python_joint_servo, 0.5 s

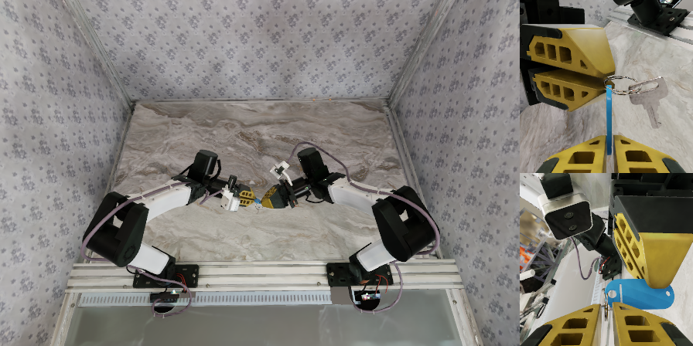R joints 30 86 41 2 -75 4, 179 -11 163, -33 93 -19, 70 10 -71, 5. L joints -29 85 40 -2 67 84, 204 28 140, -18 -94 -30, -73 33 -60, 2. Camera -177 0 947, 51 0 -86, -1 -100 -1
right.servo_j([0.530, 1.498, 0.718, 0.033, -1.305, 0.078])
right.gripper.move(0.005)
left.servo_j([-0.500, 1.480, 0.693, -0.031, 1.163, 1.463])
left.gripper.move(0.002)

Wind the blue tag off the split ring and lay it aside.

right.servo_j([0.549, 1.536, 0.853, -0.492, -1.281, -0.588])
right.gripper.move(0.000)
left.servo_j([-0.634, 1.394, 0.905, -0.570, 0.817, 1.809])
left.gripper.move(0.000)
